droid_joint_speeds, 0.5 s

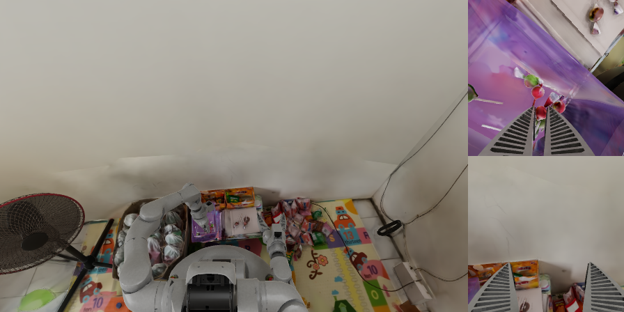R joints -107 2 5 -166 2 -40 3, 409 -247 551, 93 -1 -36, -1 -100 1, 119. L joints -20 22 103 -59 -74 63 -21, 458 106 232, -16 -15 -98, -69 -69 22, 18. Camera -125 -64 1653, 64 0 -77, 0 -100 0

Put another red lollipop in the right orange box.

[0.00, 0.00, 0.00, 0.00, 0.00, 0.00, 0.00, 0.01, -0.40, 0.31, 0.12, -0.78, 0.07, 0.04, 0.10, 0.97]
